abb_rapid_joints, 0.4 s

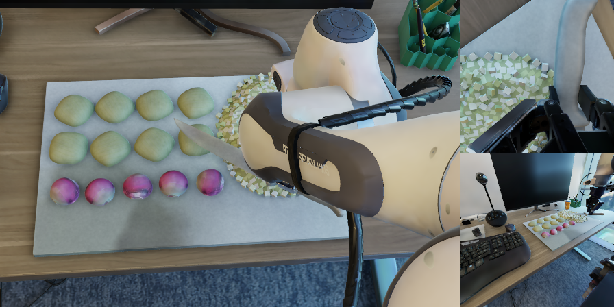R joints -57 45 44 -108 -43 134 -51, 601 -163 79, 0 1 -100, -88 47 1, 29. Camera 152 -2 861, 54 -7 -84, -3 -100 6
MoveAbsJ [-56.6,44.6,44.0,-107.7,-42.8,134.0,-50.9], vmax, fine, tool0;
g_MoveTo 29.2;

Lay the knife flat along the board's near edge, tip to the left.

MoveAbsJ [-55.2,42.8,47.0,-119.0,-50.5,138.9,-65.7], vmax, fine, tool0;
g_MoveTo 0.0;
